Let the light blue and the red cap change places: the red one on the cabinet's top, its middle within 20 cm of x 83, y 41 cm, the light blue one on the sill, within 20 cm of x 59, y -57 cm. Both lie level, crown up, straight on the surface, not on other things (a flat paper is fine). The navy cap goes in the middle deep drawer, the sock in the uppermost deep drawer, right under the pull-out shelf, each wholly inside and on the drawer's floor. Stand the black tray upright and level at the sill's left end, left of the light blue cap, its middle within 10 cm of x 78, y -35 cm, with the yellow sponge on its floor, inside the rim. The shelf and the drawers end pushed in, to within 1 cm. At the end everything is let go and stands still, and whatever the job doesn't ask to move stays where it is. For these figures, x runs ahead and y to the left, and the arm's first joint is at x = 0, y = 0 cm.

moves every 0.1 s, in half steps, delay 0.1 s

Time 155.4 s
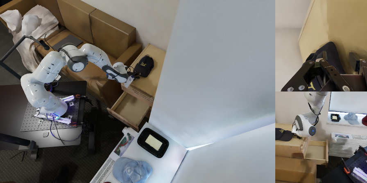C563 R511810448581551529452586484047e401687402

R496504498
R496504498
R496504498
R496504498
R496504498
R496504498
R498502498
R500500500
R510500504
R520500509
R530500511
R535500516
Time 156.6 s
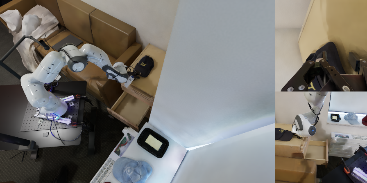C563 R512810449581551529451586484047e401687402

R533500514e519526487
R529500513e519524485
R522498509500500496500
R518496505498500494500
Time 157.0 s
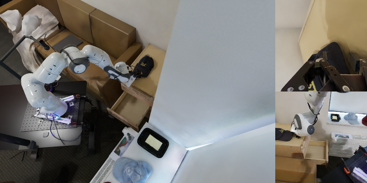C563 R515810450581551529451586485047e403690401

R512488505501500486500
R508480506503500478500
R506470506505500468493
R500460504508500462493
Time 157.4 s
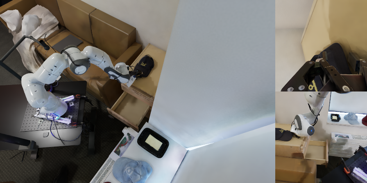C563 R517809451584545530457589487047e404691400

R496450504510500458491
R494440506512500455500
R494432508514500453494
R496428508514500451500e464504552
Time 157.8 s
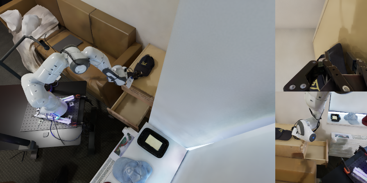C563 R517806451591526532475597493037e402691403

R500428508514500451495e459514560
R504428508514500453500
R506430510514502455500
R512432509512504457500e463538554
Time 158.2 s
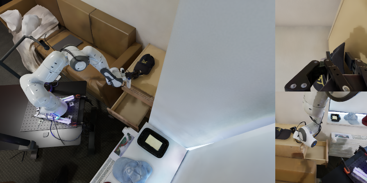C563 R516800454594504535495600500032e399695409

R514436501510504462500e464538552
R518440505510504466500
R516444511507502472500
R518450507505504476500e470530537
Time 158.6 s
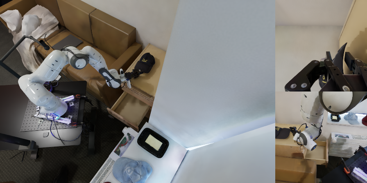C563 R516797455594491534508600504032e396700414

R518454501505504482500e475520529
R516456501503504484500
R512458503503504486500
R512458501503504488500
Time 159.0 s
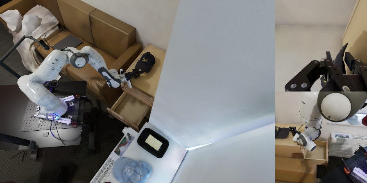C563 R517797455593489534510599505032e394703416

R512458497503504488500
R510464498502504490500
R506476498500502494500
R500490500
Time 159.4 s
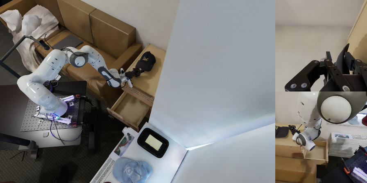C563 R518792455593484533515599506032e393703417

hold
hold
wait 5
R488500491
R479498485
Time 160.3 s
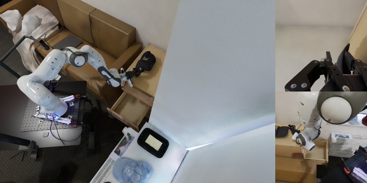C563 R518792455593483533516599506032e392703418

R471498481500502500500
R465496478e471484523
R453492474502504502500e463478528
R443488469
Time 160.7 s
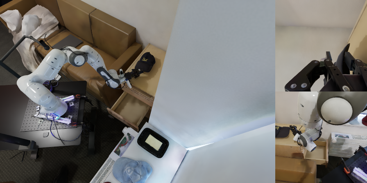C563 R515793452593483531516599505032e390703420

R434488465502504502500
R430486457502506502500
R428484453502506502500
R428482451502506504500
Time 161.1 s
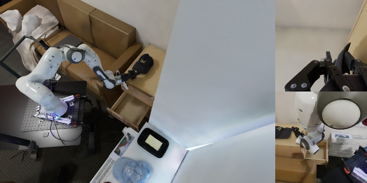C563 R506794447594482530518598504032e385701423

R426482453504506504500
R426482453504508504500e465452510
R424484454504508504500e466454508
R422486458504506504500
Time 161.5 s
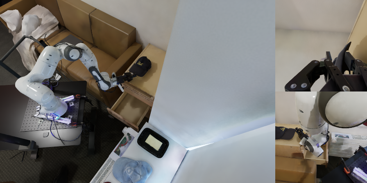C563 R497793440595482527518598503032e382698425

R422486458504506504500
R424486456504506504500
R428488457504506508500
R432488461502506510500
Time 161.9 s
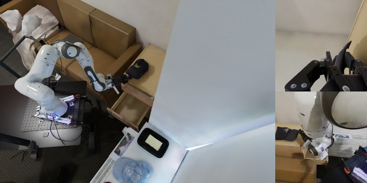C563 R487793434595482525518598503032e377695427

R436490463501506514500
R438490465501506516500
R447500472501504520500
R457512476501504522500
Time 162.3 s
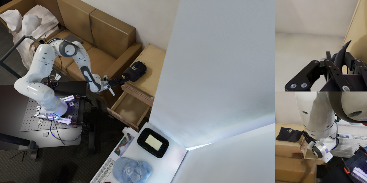C563 R480794430596486523514599501032e375691427

R469530485501504528500
R478542491501502530500
R484546499499500530500
R488546501499498528500
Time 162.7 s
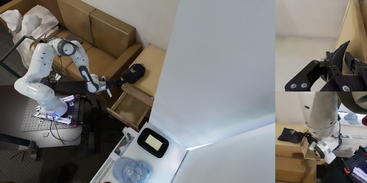C563 R476799427598497521503600499032e375688426

R492544502499498524500
R496538502501500522500
R498534502501500520500
R498530506501500518500
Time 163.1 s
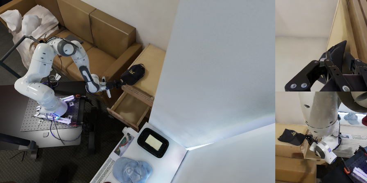C563 R475805425598505521495600497032e375688426

R500528510501500516500
R502526510503498514500
R501524512501498514500
R504524510501498514500
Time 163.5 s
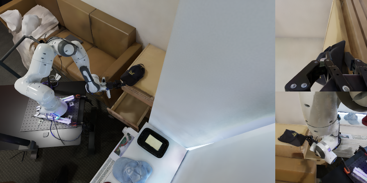C563 R475808425597509521491600496032e376688425

R504524510501500512500
R502520510501500512500
R501518512502498510500
R501516512502498510500
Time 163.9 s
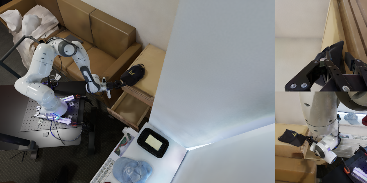C563 R475809425597511521489599496032e376688425

R502514510502498508500
R502514510502498508500
R502512510502498508500
R502510508502500506500
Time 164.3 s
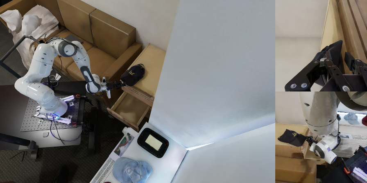C563 R475810426597512521488599496032e377688425

R502504504
hold
R498496502
R498496502
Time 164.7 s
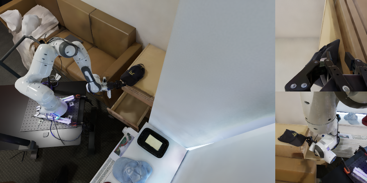C563 R476811426597514521486599498032e378688424

R498496502
hold
hold
R498500498
